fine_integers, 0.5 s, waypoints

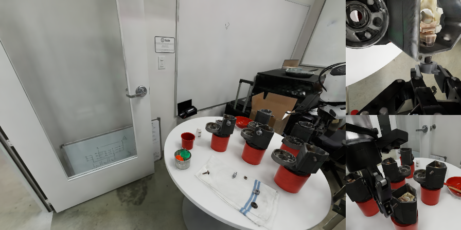R 357 -245 223, -8 -40 -91, -2 -92 40, 22. Camera 333 716 607, 71 -53 -46, -59 -81 2
35655,-24513,22280,27283,-532,-994,2198

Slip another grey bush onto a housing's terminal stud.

37494,-24369,21680,27400,-1073,1528,42
